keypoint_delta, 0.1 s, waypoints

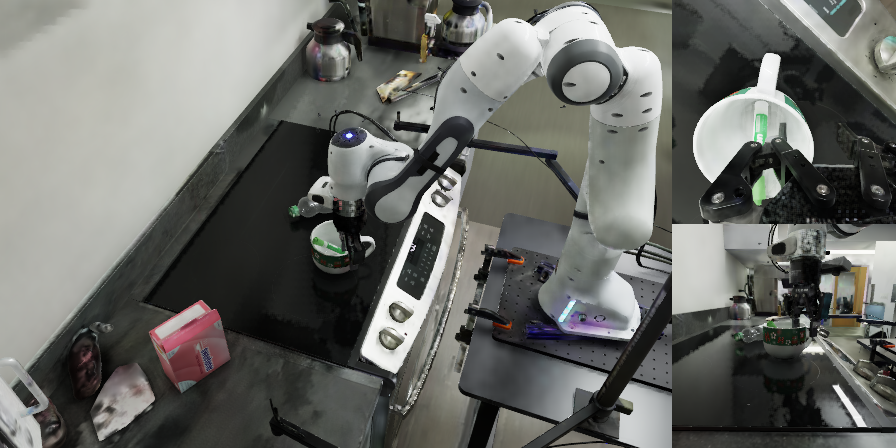R 30 1005 916, 2 100 0, 31 0 -95, 55. Camera 1084, 0 70 71, 100 0 0

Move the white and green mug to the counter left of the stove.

R486508498496499495494500504
